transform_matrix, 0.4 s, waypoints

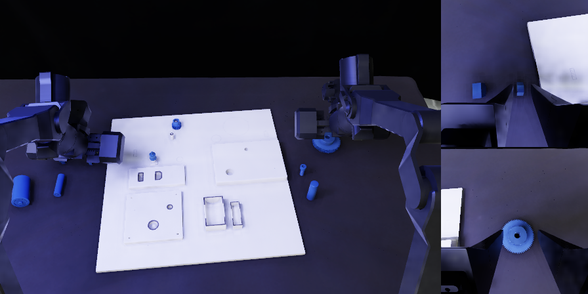R 492 -256 52, 57 -2 -82, -2 -100 0, 49. L 444 273 36, 49 -4 -87, -8 -100 0, 25. Camera -120 -2 713, 65 -1 -76, -1 -100 0
right matrix: 0.820 -0.022 0.572 0.492 -0.016 -1.000 -0.015 -0.256 0.572 0.004 -0.820 0.052; gripper: 0.049
left matrix: 0.869 -0.084 0.487 0.444 -0.072 -0.996 -0.043 0.273 0.489 0.002 -0.872 0.036; gripper: 0.025

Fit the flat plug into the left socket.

right matrix: 0.821 -0.021 0.571 0.492 -0.015 -1.000 -0.016 -0.256 0.571 0.005 -0.821 0.052
left matrix: 0.870 -0.081 0.487 0.445 -0.069 -0.997 -0.043 0.274 0.489 0.004 -0.872 0.027; gripper: 0.002
